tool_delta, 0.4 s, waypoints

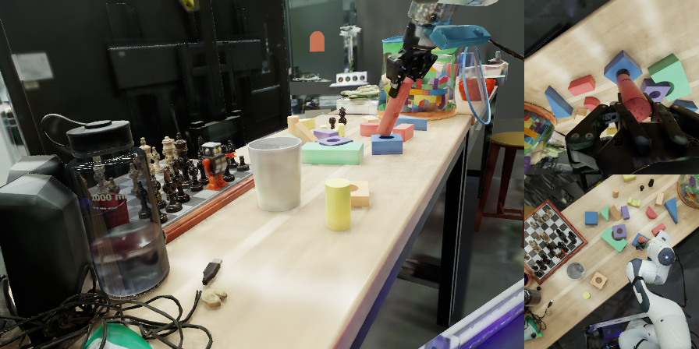R 325 105 837, -19 91 37, -90 -1 -44, 35. Camera 263, -3 32 95, 99 11 0

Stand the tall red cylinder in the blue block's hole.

R510500507500500500465
